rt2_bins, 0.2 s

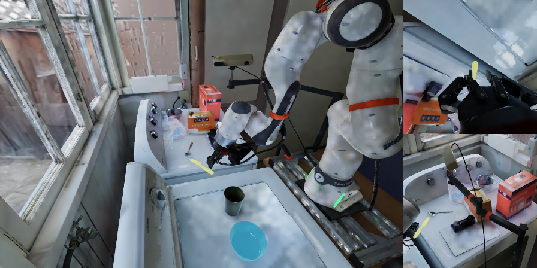R 404 -246 76, 18 -25 -95, 84 54 1, 45. Camera 619 348 665, -21 -81 -55, -97 25 0

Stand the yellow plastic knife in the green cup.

0 128 126 125 127 127 126 124
